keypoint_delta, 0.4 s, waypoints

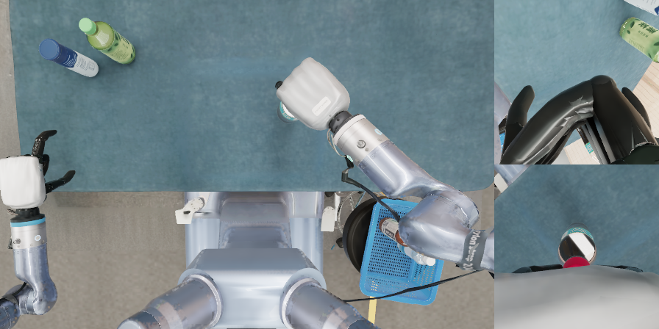R 93 573 90, 1 100 -1, -80 2 61, 31, tips -10 99 111, -25 128 133, -27 83 82, -42 84 70, -57 82 62. L -437 654 -20, 43 79 44, -3 -47 88, 95, tips 21 73 135, 32 156 133, 32 80 80, 44 82 66, 61 82 59. Camera 845, -2 100 -7, 100 2 0

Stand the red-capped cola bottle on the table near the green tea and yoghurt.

R351495509474500522521499481t500500500 L500500500500502496500498504
